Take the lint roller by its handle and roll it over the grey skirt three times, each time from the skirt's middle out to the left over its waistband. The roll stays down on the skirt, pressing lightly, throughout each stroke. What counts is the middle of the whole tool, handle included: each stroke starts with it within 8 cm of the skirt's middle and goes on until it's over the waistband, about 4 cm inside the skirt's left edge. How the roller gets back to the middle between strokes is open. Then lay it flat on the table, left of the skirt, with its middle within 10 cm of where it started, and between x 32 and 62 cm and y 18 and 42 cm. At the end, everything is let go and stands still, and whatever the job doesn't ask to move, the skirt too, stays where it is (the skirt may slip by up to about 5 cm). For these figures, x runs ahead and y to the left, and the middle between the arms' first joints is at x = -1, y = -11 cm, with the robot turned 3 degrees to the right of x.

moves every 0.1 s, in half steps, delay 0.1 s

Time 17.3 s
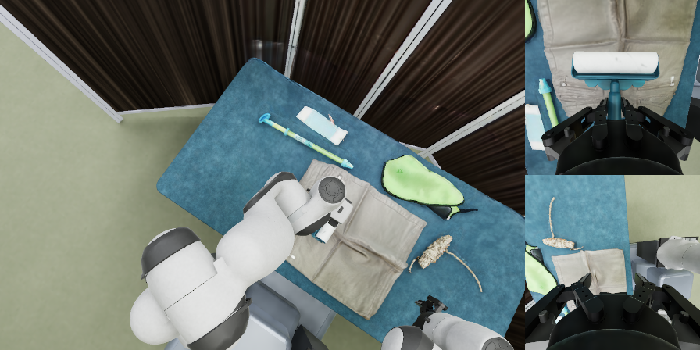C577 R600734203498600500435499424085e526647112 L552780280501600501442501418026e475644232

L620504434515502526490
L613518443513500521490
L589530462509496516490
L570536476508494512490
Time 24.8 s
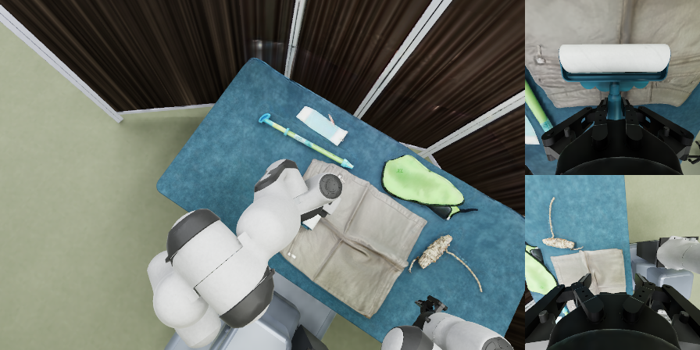C577 R600734203498600500435499424085e526647112 L536795296488599508443500418026e482649241

L488488486499506498490
L488490486
L491490489
L493492492
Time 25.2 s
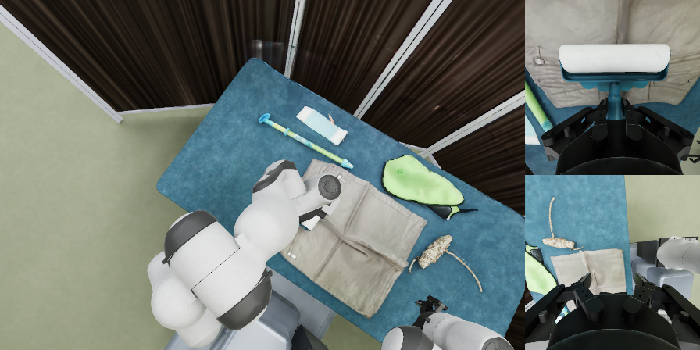C577 R600734203498600500435499424085e526647112 L535795295488599508441499419026e481648240

L497494497
hold
hold
L504504502
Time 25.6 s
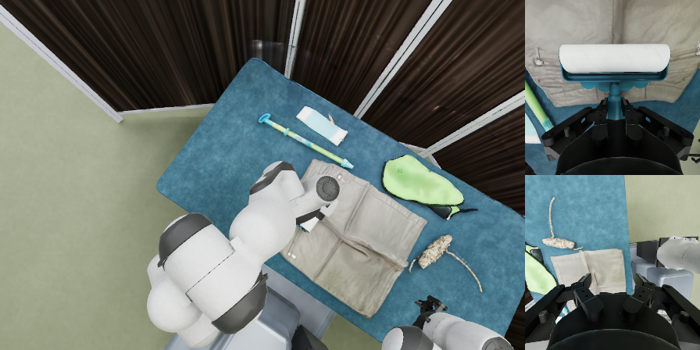C577 R600734203498600500435499424085e526647112 L534793294489599508440499420026e479647239

L503504500
L503504500
L503504500
L503504500
L503504500
L503504500
L503504500
L503504500
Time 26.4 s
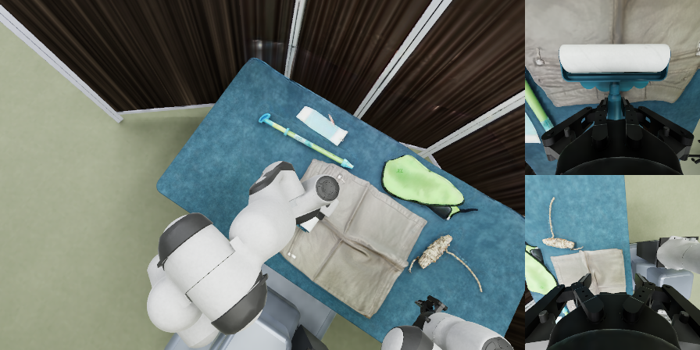C577 R600734203498600500435499424085e526647112 L535793294489599508441500419026e479647239

L501504502
L501504502
L501504502
hold
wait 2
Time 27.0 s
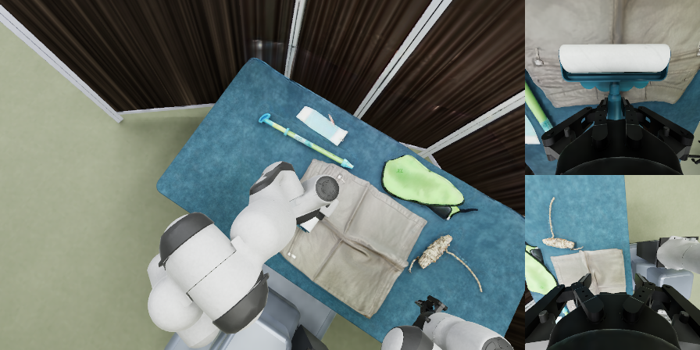C577 R600734203498600500435499424085e526647112 L534794294489599508441500419026e480647239

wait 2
L528488483503500503490
L553478464507500508490
L588470439509498513490
L607466419514496519490
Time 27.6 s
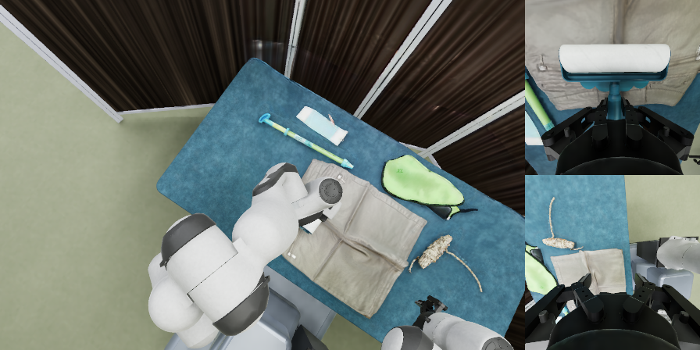C577 R600734203498600500435499424085e526647112 L540793290489599509440500420026e482648238

L619470411515496524490
L623478413520496525490
L621494420520496525490
L621506426521494527490
